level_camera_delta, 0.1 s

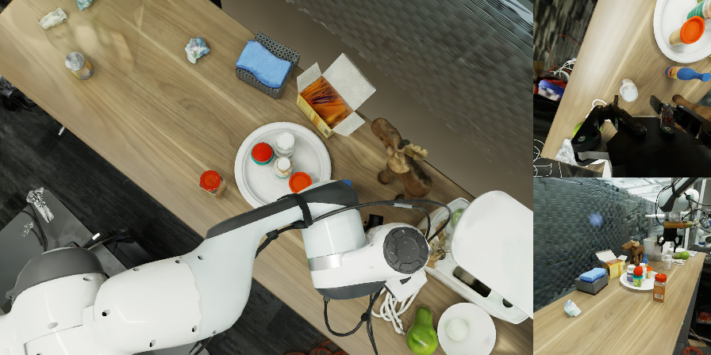R 200 1105 25, -1 100 1, 15 -1 99, 67. Camera 1212, 0 99 16, 100 0 0

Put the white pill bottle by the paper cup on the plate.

R497503494498499499499
